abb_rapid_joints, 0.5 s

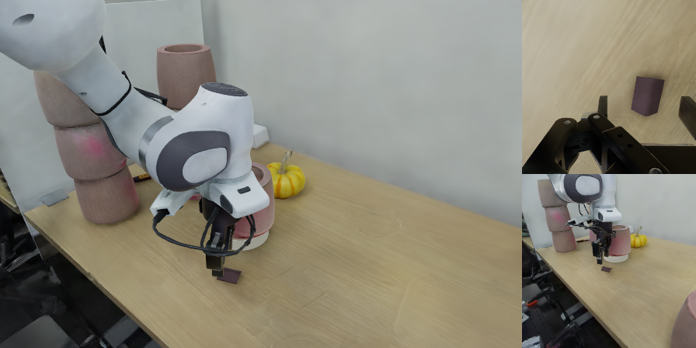R joints -7 -2 3 -150 6 146 52, 419 -23 63, -4 7 -100, 89 47 -1, 69. Camera 76 -368 556, 69 50 -52, 59 -81 0
MoveAbsJ [-6.8,-1.6,2.7,-150.0,6.4,146.4,52.0], vmax, fine, tool0;
g_MoveTo 68.7;

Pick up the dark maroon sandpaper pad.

MoveAbsJ [-6.7,5.3,2.6,-149.2,7.4,153.4,57.2], vmax, fine, tool0;
g_MoveTo 68.1;
